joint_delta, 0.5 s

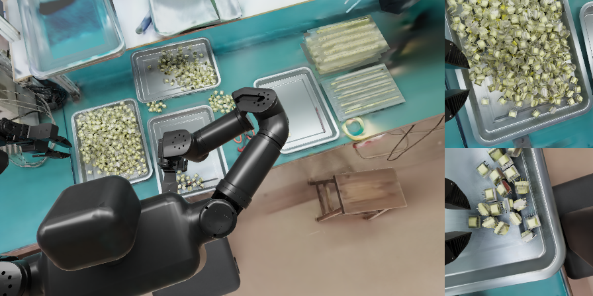R joints 80 -128 -54 -145 17 21 69, 241 -129 38, 1 0 -100, 28 96 0, 27. L joints -93 69 -90 -120 16 32 -79, 400 232 154, -7 -25 -97, -96 28 0, 26. Camera -22 -232 1062, 27 -9 -96, -30 -95 0

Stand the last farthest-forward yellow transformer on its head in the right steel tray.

R509494502502504517496486 L500500500500500500500502
